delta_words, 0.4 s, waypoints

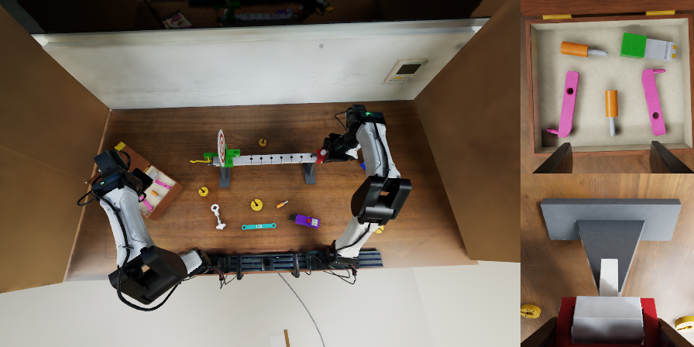R 249 756 355, -36 93 -2, 3 0 -100, 46. L -438 713 215, -34 91 23, 57 0 82, 40. Camera 909, -1 94 35, 100 1 0

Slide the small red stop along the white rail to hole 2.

R left 20 ccw 1 tipleft 1 close 5 L right 0 tipaway 0 close 1
